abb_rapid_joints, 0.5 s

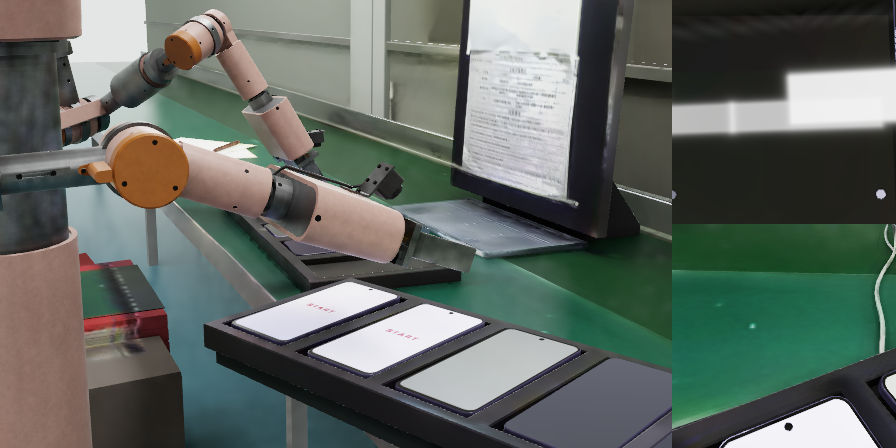R joints 60 -73 -80 -121 19 23 0, 368 -416 115, 94 -1 -35, 0 -100 2, 78. L joints -101 -87 150 -112 13 95 -57, 463 152 51, 51 -9 -86, -5 -100 8, 75. Camera -8 -1112 330, 36 90 -24, 93 -37 0
T_ROB_R: MoveAbsJ [59.9,-73.0,-79.6,-121.1,18.8,22.9,-0.4], vmax, fine, tool0;
T_ROB_R: g_MoveTo 78.0;
T_ROB_L: MoveAbsJ [-101.0,-86.7,150.0,-112.2,12.7,94.6,-56.7], vmax, fine, tool0;
T_ROB_L: g_MoveTo 75.1;

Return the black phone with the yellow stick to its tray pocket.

T_ROB_L: MoveAbsJ [-100.0,-86.4,150.1,-111.3,13.6,92.8,-57.2], vmax, fine, tool0;
T_ROB_L: g_MoveTo 57.5;
